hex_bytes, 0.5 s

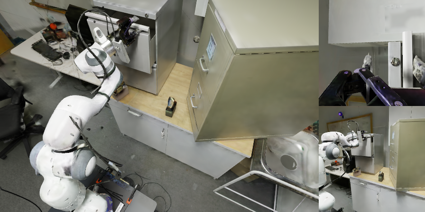R -105 437 789, 72 -22 66, 8 97 24, 60. Camera 1104, 0 82 57, 100 0 0

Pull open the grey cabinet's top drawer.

90271F59780381180645A
